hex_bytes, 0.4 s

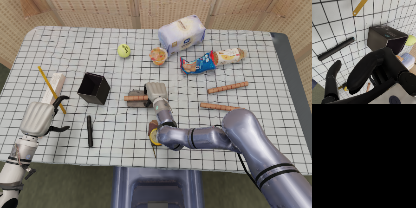R -52 704 303, -60 80 1, -2 -3 100, 43, tips -8 87 125, -20 125 145, -22 77 84, -37 81 73, -51 82 59. L -342 593 194, 47 79 40, 7 -48 87, 101, tips 0 63 143, 11 156 147, 16 79 82, 31 83 70, 47 86 60. Camera 739, -1 93 36, 100 1 0

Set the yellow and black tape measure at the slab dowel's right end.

90B7A166F8497EE75C24C7EF79E862809889810800800800800800800800800800800800800800800800000800800800800800800800800800800800800800800800
